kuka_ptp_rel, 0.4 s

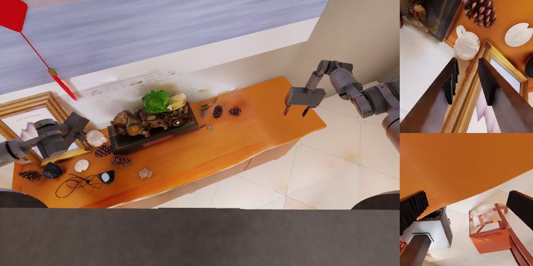R joints 166 -62 -132 6 41 78 -10, 705 -534 168, -13 1 -99, -7 -100 0, 96. L joints 77 40 -46 -103 -16 81 60, 526 579 224, 39 18 -90, -82 51 -25, 24. Torso joints 177. Base. Camera 64 0 1036, 51 0 -86, 0 -100 0

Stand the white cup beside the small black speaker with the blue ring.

L: PTP_REL {A1 -0.75, A2 0.32, A3 -0.41, A4 -0.34, A5 -0.35, A6 0.37, A7 -0.22}
L: GRIP(22.6)
SET_base({forward 0.0, left 0.0, turn_left -0.22})
